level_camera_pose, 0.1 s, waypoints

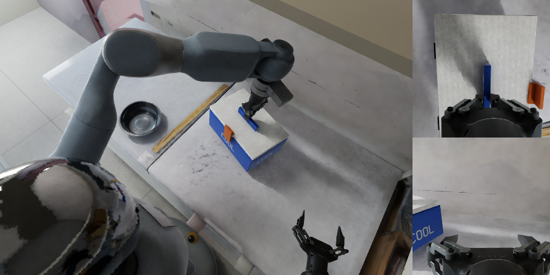R 350 705 104, 42 27 87, 90 0 -43, 103. L 158 699 464, -6 100 7, -83 -1 -55, 12. Camera 883, 0 88 48, 100 0 0
R588676276542527587590500457103 L540675366494600507417499445012

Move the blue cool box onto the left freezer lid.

L540673367495600508417500445000
